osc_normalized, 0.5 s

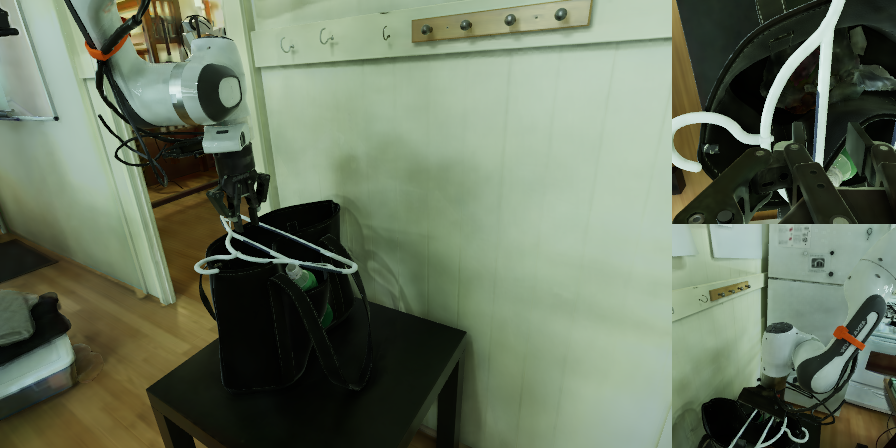R 589 190 -107, 4 4 -100, 99 -12 3, 36. Camera 84 -424 197, 74 56 -38, 58 -81 -8

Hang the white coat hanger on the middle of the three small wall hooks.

[0.011, 0.007, -0.197, 0.000, 0.000, 0.000, 0.16]
